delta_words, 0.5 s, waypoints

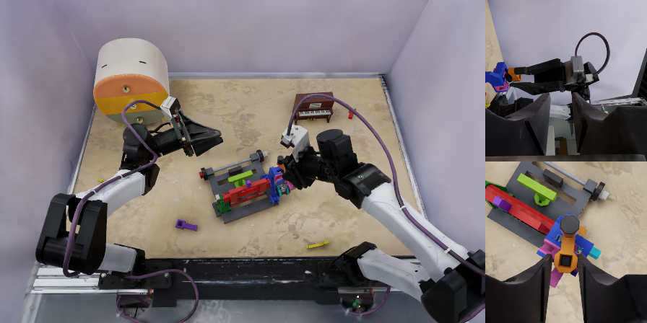R 128 777 404, -62 61 49, 62 0 79, 29. L -65 681 456, 92 -9 39, -9 -100 -2, 25. Camera 966, 0 87 49, 100 0 0

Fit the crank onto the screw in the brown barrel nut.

R right 1 up 10 away 1 cw 8 close 1 L right 0 tipaway 0 open 1
